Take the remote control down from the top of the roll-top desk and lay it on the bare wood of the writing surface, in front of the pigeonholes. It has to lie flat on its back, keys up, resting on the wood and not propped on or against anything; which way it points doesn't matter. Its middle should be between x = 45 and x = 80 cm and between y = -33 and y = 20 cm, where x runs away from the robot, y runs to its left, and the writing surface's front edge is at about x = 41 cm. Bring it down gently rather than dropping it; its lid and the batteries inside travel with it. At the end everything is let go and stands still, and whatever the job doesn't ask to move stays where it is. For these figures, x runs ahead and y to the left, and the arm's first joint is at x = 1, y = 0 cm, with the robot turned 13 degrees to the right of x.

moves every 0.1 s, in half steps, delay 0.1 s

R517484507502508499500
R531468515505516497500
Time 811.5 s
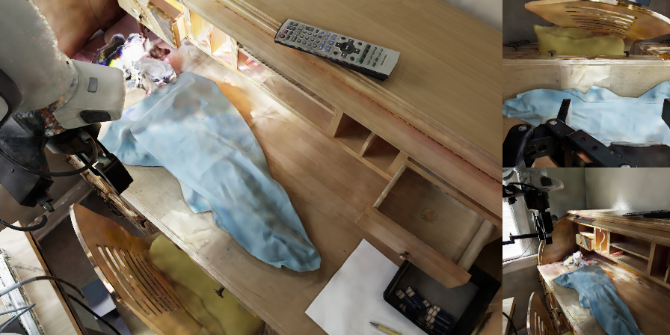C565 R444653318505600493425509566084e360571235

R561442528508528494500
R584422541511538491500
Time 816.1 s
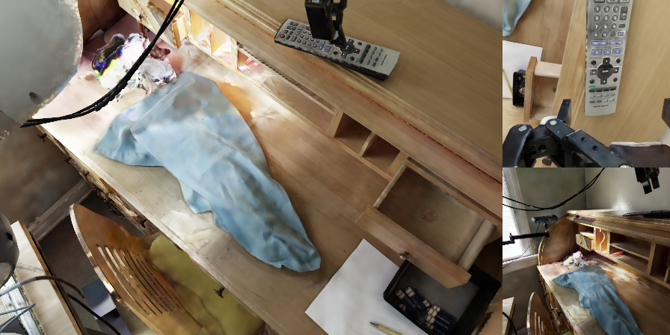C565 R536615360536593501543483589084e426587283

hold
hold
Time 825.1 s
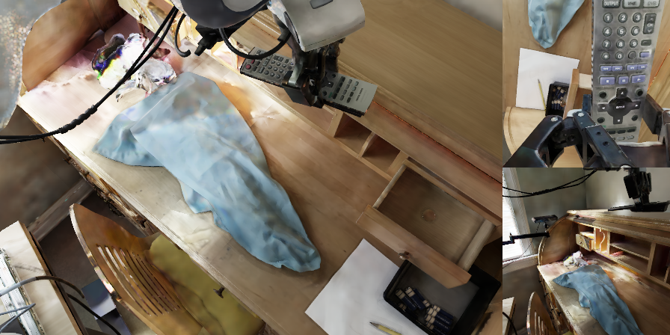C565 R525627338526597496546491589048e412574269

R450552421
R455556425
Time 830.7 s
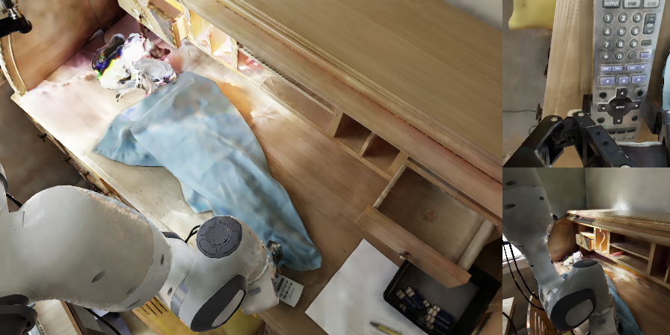C565 R511740292526597497547490588048e434588272

R495502494
R495502496
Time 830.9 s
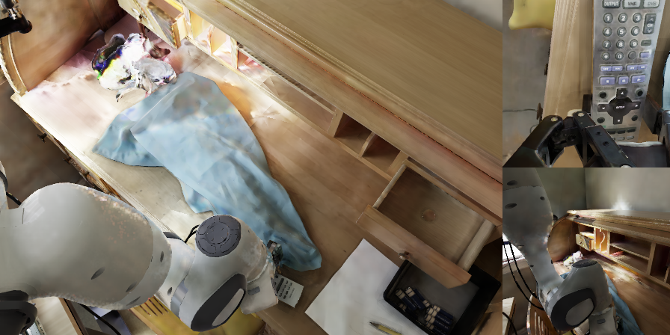C565 R511740292526596497547490588048e434588273

R495502496
R497502497
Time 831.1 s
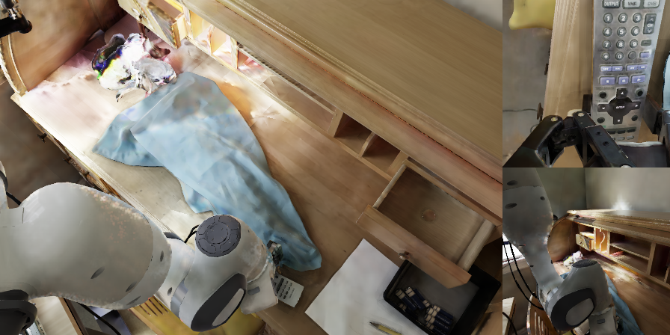C565 R511740292526596497547490588048e434588273

R497502497
R497502497499500502515
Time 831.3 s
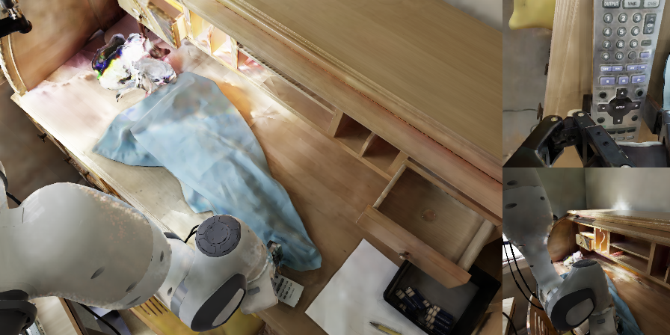C565 R511740292526596496547490588048e434588273

R497502497499500502515
R497502497499500502515
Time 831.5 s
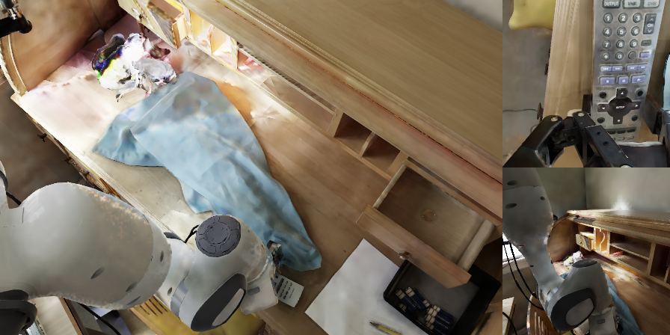C565 R511740292526596496547490588051e434588273

R497502497499500502509
hold
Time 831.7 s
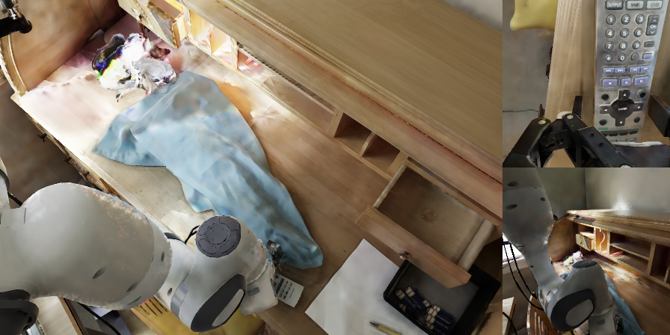C565 R511741292526597496547491588063e434589273

R499494502
R499494502
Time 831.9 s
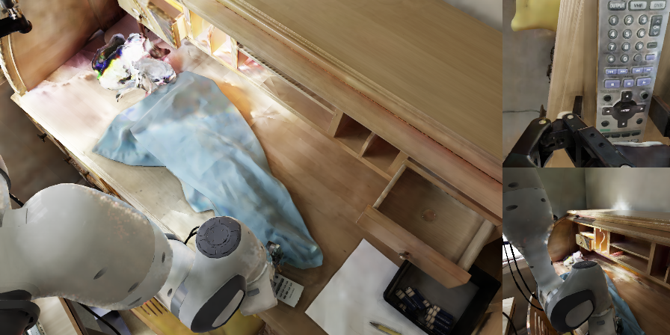C565 R511741291526597496547491588063e434589273

R499494502
R499494502
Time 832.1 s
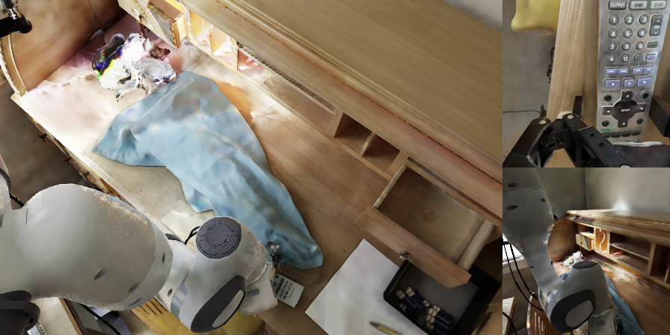C565 R511741291526597496548491588063e434589273

R499494502
R501494502
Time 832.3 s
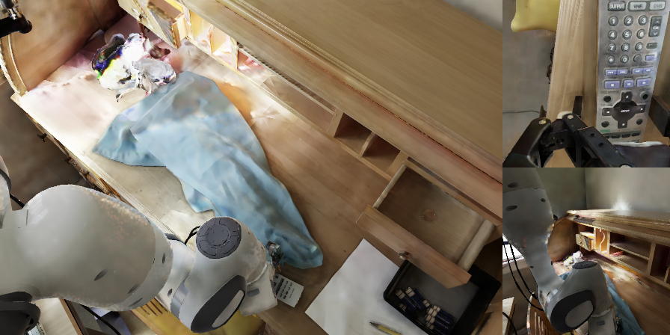C565 R511741291525597496548491587063e435589273

R499476502
R500458500
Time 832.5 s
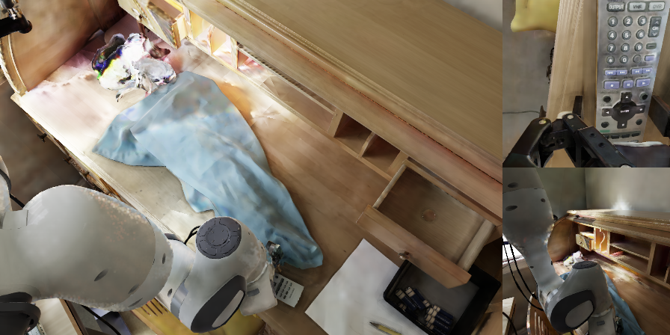C565 R511741292525597496548491587063e434589273

R494430500
R487408501
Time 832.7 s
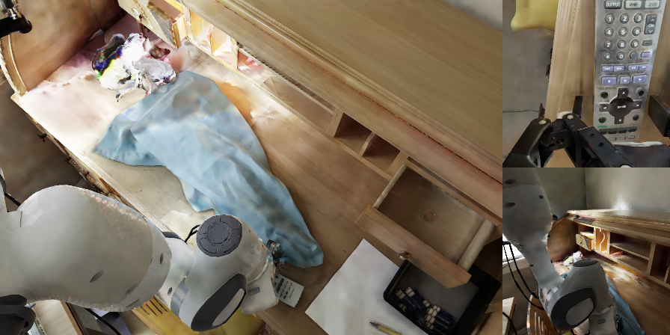C565 R511739292526597496547491588063e433587272

R471392500502500501521
R456382500502502501521
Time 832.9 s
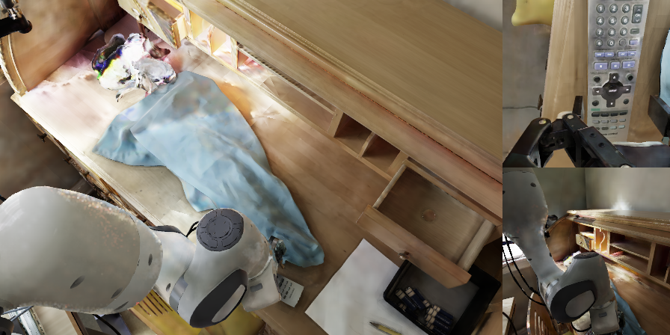C565 R512733292526596496547491588064e430584269

R449394498502502501519
R447410497502502501507
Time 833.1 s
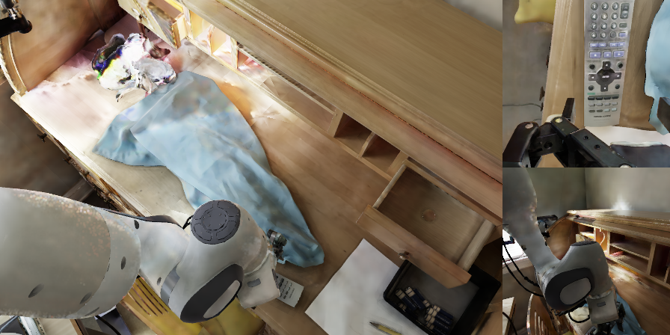C565 R511724293526596496547491588080e424579266

R455444497
R468474497
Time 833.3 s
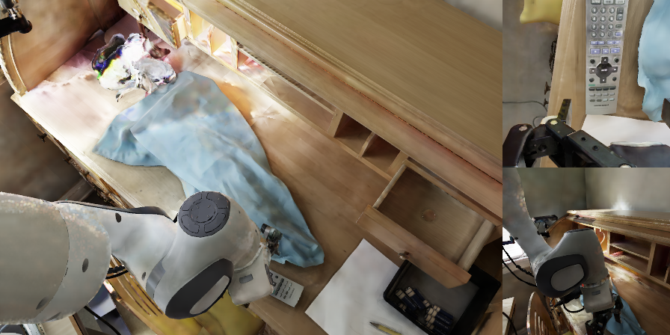C565 R508717293527596496547491588083e417575263

R480494496
R490504497
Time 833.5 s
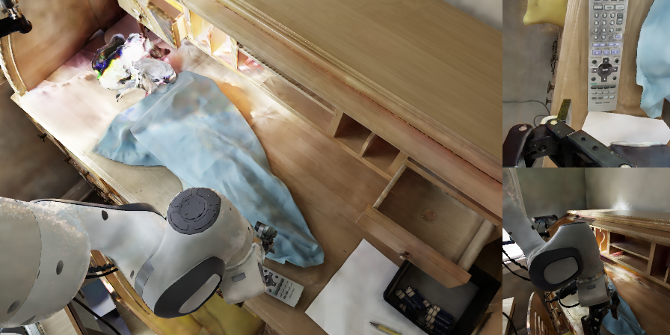C565 R505715293527596496547491588084e414573262

R494506498
R496504501
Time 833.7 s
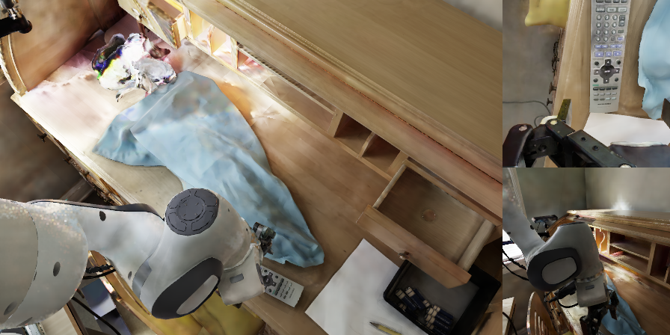C565 R505715292526596496547491588084e414573262

R498504501
hold
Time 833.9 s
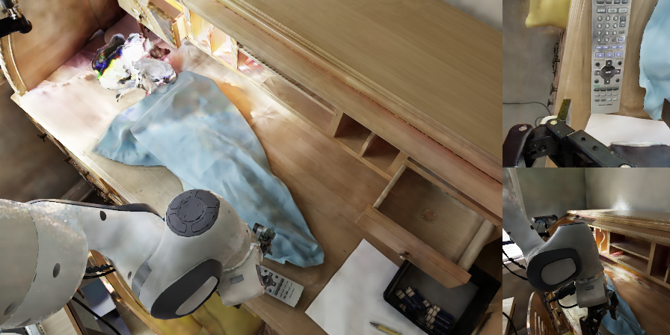C565 R505715292526597496547491588084e414573262

hold
hold
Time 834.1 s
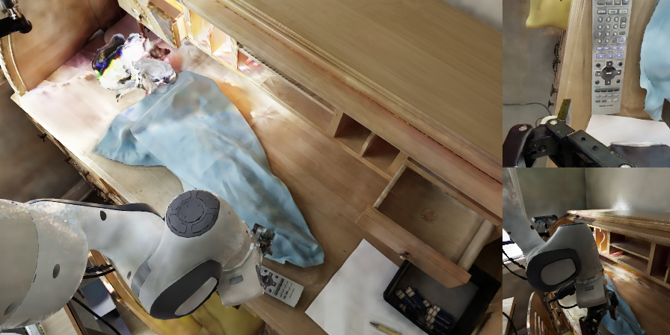C565 R504715292526597496547491588084e414573262

hold
hold
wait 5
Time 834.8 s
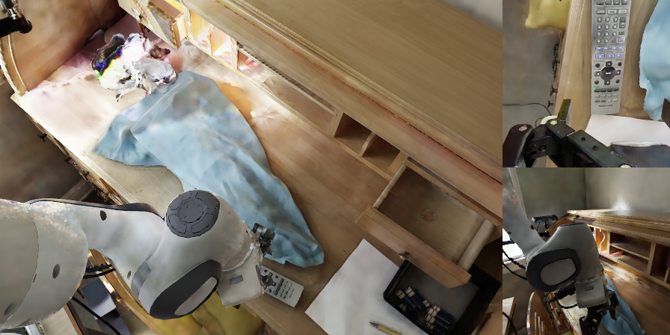C565 R504715292526597497547490588084e414573262

hold
hold
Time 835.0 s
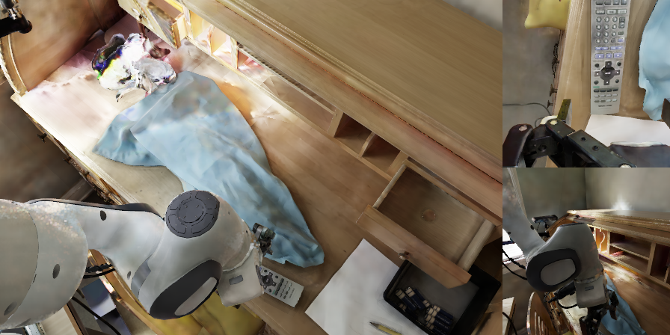C565 R504715292526597497547490588084e414573262

hold
hold
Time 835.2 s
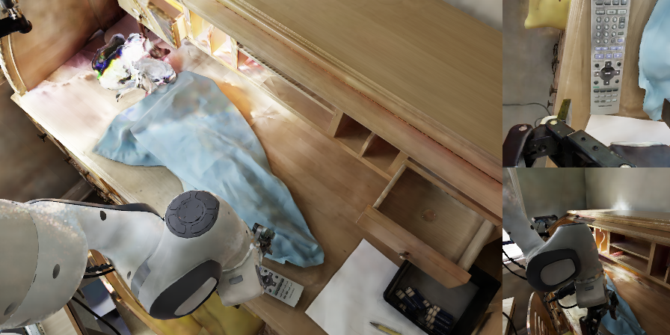C565 R504715292526597497547490588084e414573262

hold
hold
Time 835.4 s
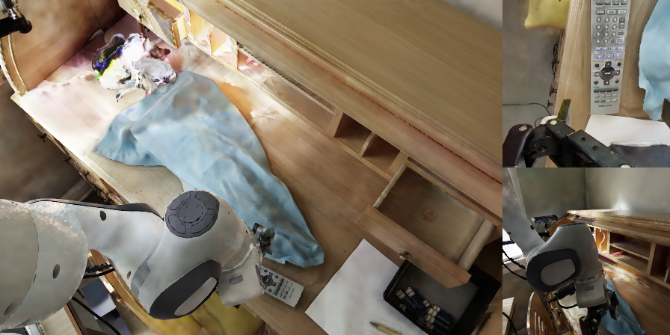C565 R504715292526597497547490588084e414573262

hold
hold
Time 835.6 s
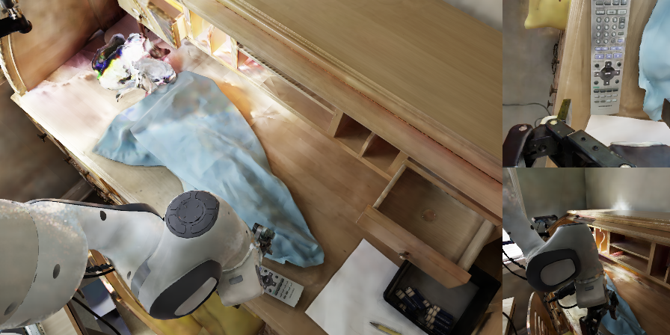C565 R504715292526597497547490588084e414573262

done
